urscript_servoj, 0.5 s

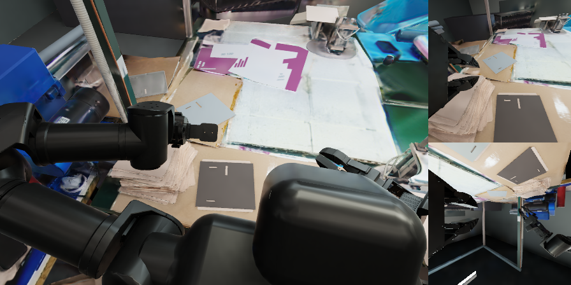R joints -121 -86 147 -131 23 -6 -24, 404 -124 223, 57 82 0, 1 0 100, 29. L joints 21 106 29 -151 41 71 -15, 439 313 191, 66 7 -75, -75 -8 -66, 23. Camera -64 100 802, 61 13 -78, 21 -98 0
servoj([-2.1052, -1.5048, 2.5672, -2.2817, 0.4009, -0.1053, -0.4165]) # right
rq_move(176) # right
servoj([0.3673, 1.8515, 0.5144, -2.6332, 0.7156, 1.2318, -0.2669]) # left
rq_move(192) # left

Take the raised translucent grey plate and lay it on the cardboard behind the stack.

halt
